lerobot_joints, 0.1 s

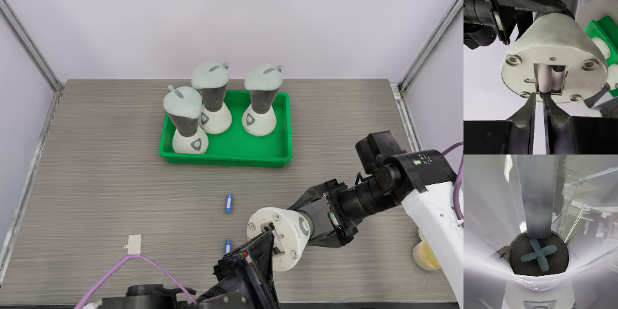R joints 10 79 76 -84 -44 73, 191 -126 249, -9 70 -71, -89 -38 -26, 60. L joints -86 74 73 -31 -31 95, 140 -54 319, 56 -69 -46, 4 57 -82, 6. Camera -3 7 850, 50 -1 -86, -1 -100 1
{"right_j1.pos": 10.3, "right_j2.pos": 79.3, "right_j3.pos": 76.1, "right_j4.pos": -83.5, "right_j5.pos": -44.5, "right_j6.pos": 73.0, "right_grip.pos": 67, "left_j1.pos": -86.3, "left_j2.pos": 74.1, "left_j3.pos": 72.7, "left_j4.pos": -30.6, "left_j5.pos": -31.1, "left_j6.pos": 95.2, "left_grip.pos": 7}

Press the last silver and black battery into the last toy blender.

{"right_j1.pos": 10.3, "right_j2.pos": 79.3, "right_j3.pos": 76.1, "right_j4.pos": -83.5, "right_j5.pos": -44.5, "right_j6.pos": 73.0, "right_grip.pos": 23, "left_j1.pos": -86.4, "left_j2.pos": 74.3, "left_j3.pos": 72.6, "left_j4.pos": -31.0, "left_j5.pos": -31.0, "left_j6.pos": 95.2, "left_grip.pos": 7}
